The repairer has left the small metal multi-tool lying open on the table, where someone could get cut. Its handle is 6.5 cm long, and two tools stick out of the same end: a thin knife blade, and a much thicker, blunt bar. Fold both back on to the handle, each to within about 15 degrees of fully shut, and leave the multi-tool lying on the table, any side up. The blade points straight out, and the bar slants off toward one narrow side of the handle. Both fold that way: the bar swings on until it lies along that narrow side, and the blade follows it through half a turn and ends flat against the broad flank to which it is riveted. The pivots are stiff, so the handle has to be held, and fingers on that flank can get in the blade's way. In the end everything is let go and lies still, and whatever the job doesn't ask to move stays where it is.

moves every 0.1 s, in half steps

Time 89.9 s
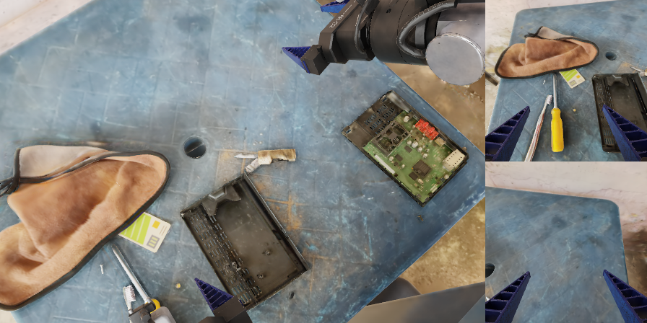C568 R523645368437557553563498577104e611609285 L471646260455558568584502554103e540584162

R501506484500492500460
R500512470499484499460
R504522449498476496462e567480530
R502524436498468496481e578472537
R504520452498478496492
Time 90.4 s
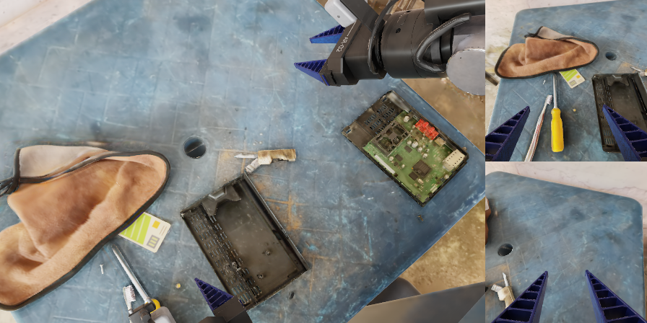C568 R523649358430559540548498588054e622606290 L471646260455558568584502554103e540584162

R503520456500478497500
R501524441500470497500
R507524457498480496500
R504522455497478497500
R502526442497470497500
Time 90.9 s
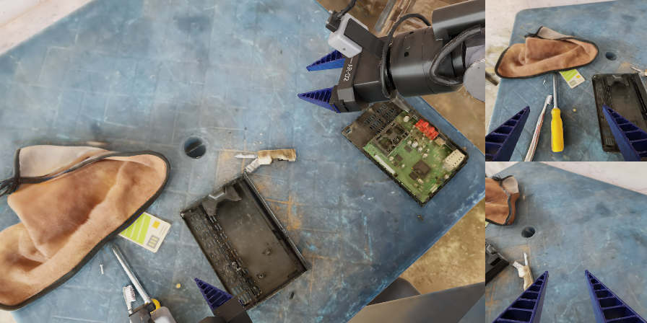C568 R523654345424561523528499596053e630602295 L471646260455558568584502554103e540584162

R506524459498480496500
R504526457500478497500
R501530446500472497500
R506528459498480496500
R502522469499482499500
